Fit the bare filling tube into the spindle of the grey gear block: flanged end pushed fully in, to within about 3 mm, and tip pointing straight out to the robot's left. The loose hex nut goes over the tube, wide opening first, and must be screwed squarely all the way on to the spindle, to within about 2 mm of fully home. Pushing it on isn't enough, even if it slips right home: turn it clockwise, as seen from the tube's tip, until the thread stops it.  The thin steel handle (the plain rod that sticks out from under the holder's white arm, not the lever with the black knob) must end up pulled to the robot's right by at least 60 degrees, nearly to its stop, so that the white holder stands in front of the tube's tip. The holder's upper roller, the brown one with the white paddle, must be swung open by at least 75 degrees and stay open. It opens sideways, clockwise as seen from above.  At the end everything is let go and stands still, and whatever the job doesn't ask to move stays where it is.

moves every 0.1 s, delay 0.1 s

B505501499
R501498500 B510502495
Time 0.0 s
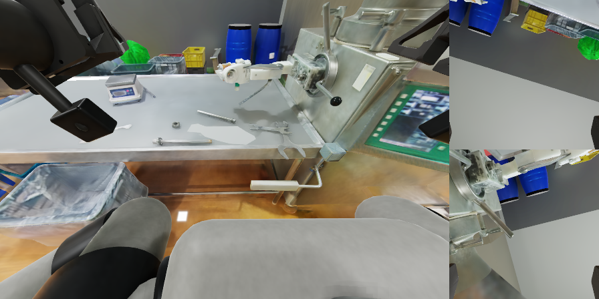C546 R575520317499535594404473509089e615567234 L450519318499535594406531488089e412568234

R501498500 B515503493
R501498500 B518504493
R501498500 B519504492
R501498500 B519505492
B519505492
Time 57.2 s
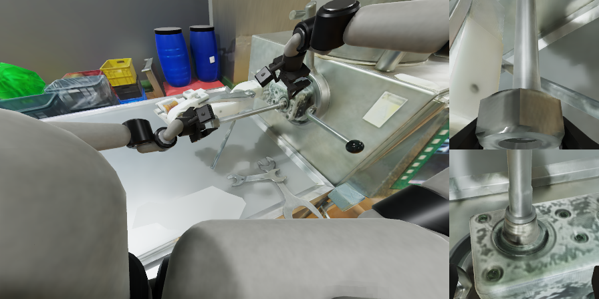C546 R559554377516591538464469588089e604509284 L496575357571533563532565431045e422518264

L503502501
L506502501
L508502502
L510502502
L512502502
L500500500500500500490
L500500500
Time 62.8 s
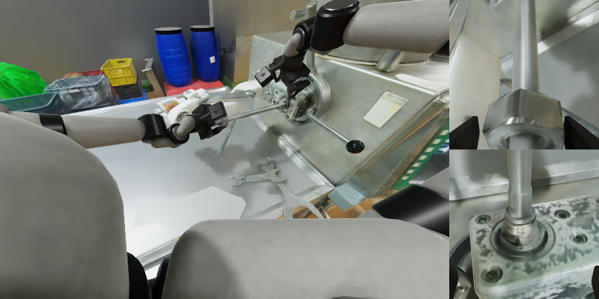C546 R559554377516591538464469588089e604509284 L504575360569534563531565431053e424519269

L501502499
L501502499499500500528
L501501499500500500528
L501501499500500500517
hold
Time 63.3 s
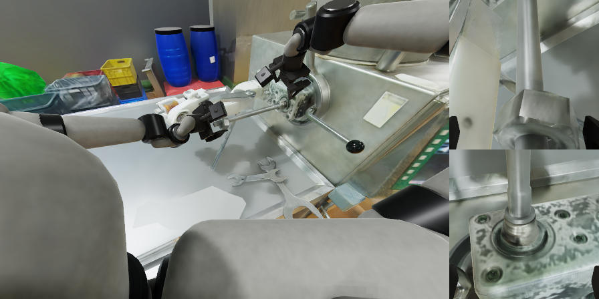C546 R559554377516591538464469588089e604509284 L504575360569534563531565430079e424519269

hold
hold
hold
L499491490500500500506
L498481480500500500506
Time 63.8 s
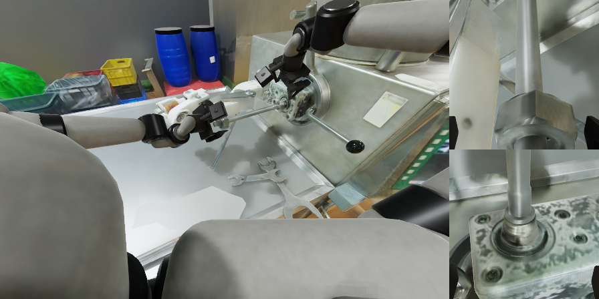C546 R559554377516591538464469588089e604509284 L505574359570534563531565430081e423518268

R497501499 L491475476500500500507
R494501498 L483477477500499501505
R492501497 L476485477
R492501497 L474490479
R494502497 L473494484
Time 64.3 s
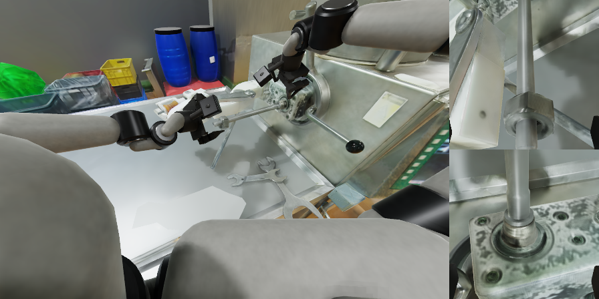C546 R558554376516591538464469588089e603509285 L499564348570534563532564431088e422510255

R495502497 L478496486
R495501498 L484497488
R495501498 L487499490
R496501498 L490499492
R497501499 L492499493
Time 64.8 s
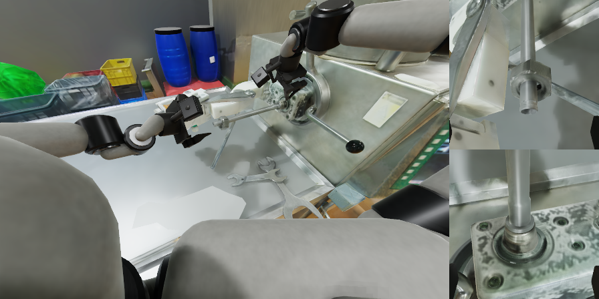C546 R556554376516591538464469588089e603509285 L490562343569534564533564431088e421507244

R497501499 L494500494
R497500499 L495500494
R497500499 L495500494
R497500499 L494500494
R498501499 L495501495
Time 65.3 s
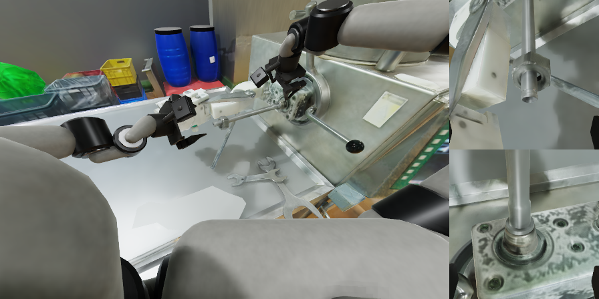C546 R555554375516591538464469588089e602509285 L486561340569534564533564431088e422506240

L498501497
L500502498
L500502498
L500502498
L500501498
hold
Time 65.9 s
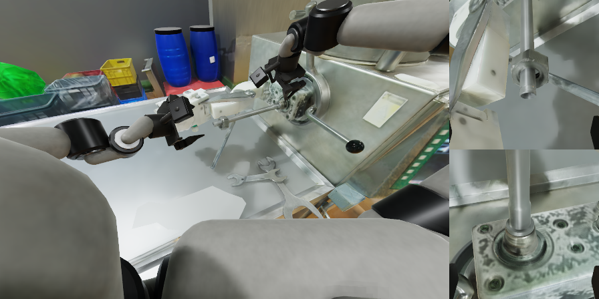C546 R555554375516591538464469588089e602509285 L485561339569534564532564431088e422505239

hold
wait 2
B498500505
B495501511
B493501516
B491501518
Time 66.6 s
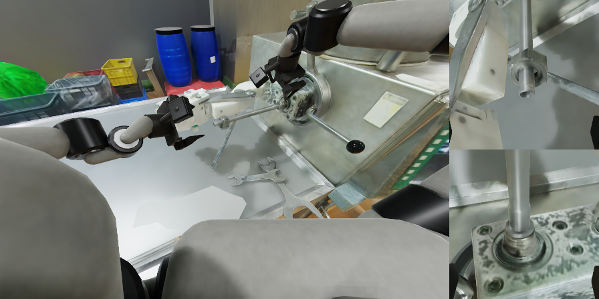C546 R551557375516591538464469588089e598511285 L481564339569535563531564430088e418508238

B490501519
B490501519
B490502518
B490502518
B490502519
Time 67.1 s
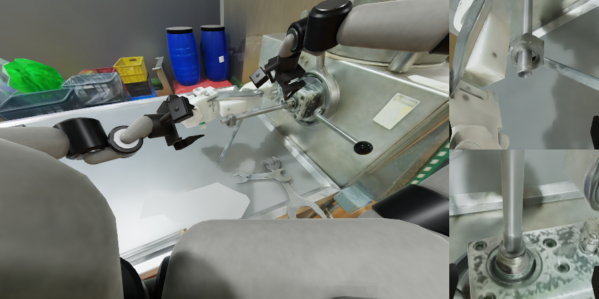C546 R548557377516591538463469588089e597511287 L479564340569535564532564431088e417508239

B490502518
B490502519
B490501519
B490501519
B490501519
